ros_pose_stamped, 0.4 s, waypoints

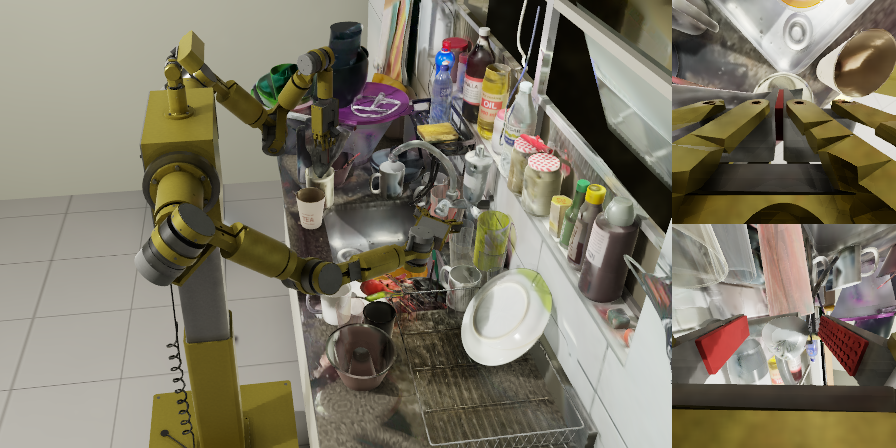R 712 75 311, 46 88 -15, -86 48 18, 73. L 409 425 316, -1 -3 -100, -70 -72 3, 0. Camera 160 -1614 1462, 11 82 -56, 99 -14 0
right_pose: {position: {x: 0.7120, y: 0.0753, z: 0.3111}, orientation: {x: -0.332, y: 0.683, z: 0.387, w: 0.523}}
right_gripper: {position: 0.0726}
left_pose: {position: {x: 0.4093, y: 0.4251, z: 0.3165}, orientation: {x: 0.926, y: -0.376, z: 0.001, w: 0.016}}
left_gripper: {position: 0.0000}

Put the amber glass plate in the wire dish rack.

right_pose: {position: {x: 0.7019, y: 0.0520, z: 0.3138}, orientation: {x: -0.333, y: 0.683, z: 0.387, w: 0.523}}
right_gripper: {position: 0.0733}
left_pose: {position: {x: 0.4090, y: 0.4249, z: 0.3164}, orientation: {x: 0.926, y: -0.377, z: 0.001, w: 0.016}}
